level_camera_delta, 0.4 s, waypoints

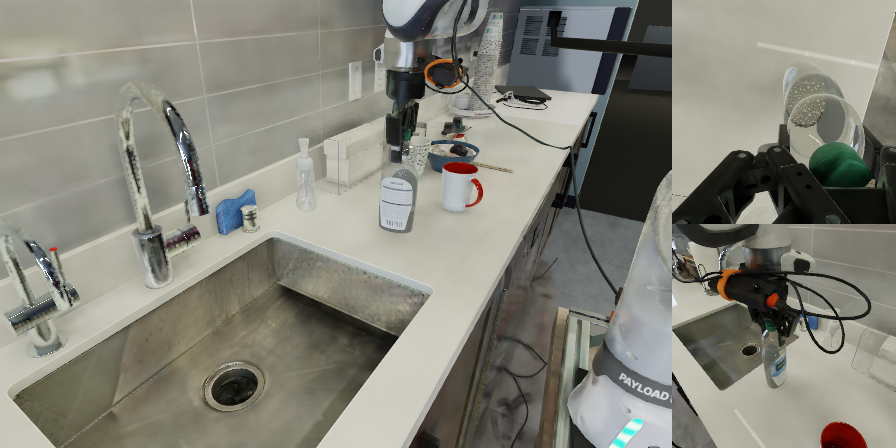R 132 272 805, -1 100 -1, -42 -1 -91, 51. Camera 477, 0 48 88, 100 0 0

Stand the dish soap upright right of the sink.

R604485413501502499460
